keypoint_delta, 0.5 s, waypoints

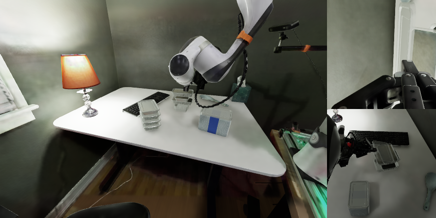R 150 192 738, 29 39 87, -12 92 -37, 2. Camera 414, 0 45 89, 100 0 0

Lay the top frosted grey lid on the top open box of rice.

R491483534491522493492513494
